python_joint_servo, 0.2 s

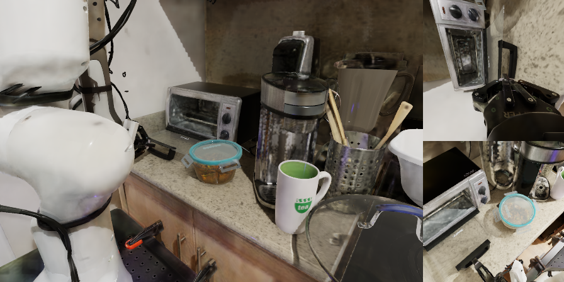R joints 19 11 41 -152 -113 120 65, 372 337 50, 90 4 -44, -44 -1 -90, 0. Camera -73 -379 410, 68 62 -39, 67 -74 -1
arm.servo_j([0.333, 0.199, 0.711, -2.648, -1.974, 2.086, 1.132])
arm.gripper.move(0.000)

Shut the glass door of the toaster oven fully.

arm.servo_j([0.341, 0.219, 0.714, -2.649, -1.960, 2.070, 1.134])
